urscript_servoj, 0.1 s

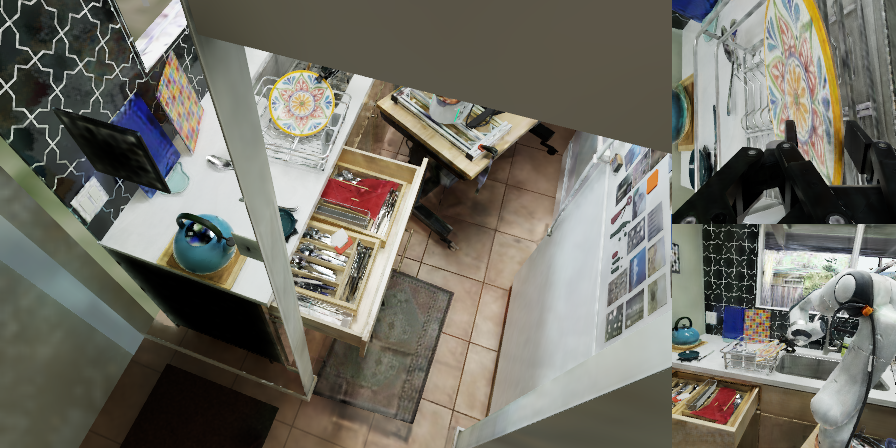R joints -9 -16 -21 -144 96 165 138, 491 -289 396, 82 -10 -56, -57 -24 -79, 41. Camera 1392 833 1693, -34 -39 -86, -75 66 -1
servoj([-0.1496, -0.2879, -0.3749, -2.5085, 1.6711, 2.8731, 2.4134])
rq_move(137)

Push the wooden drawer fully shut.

servoj([-0.1542, -0.2897, -0.3724, -2.5102, 1.6546, 2.8822, 2.4174])
rq_move(140)
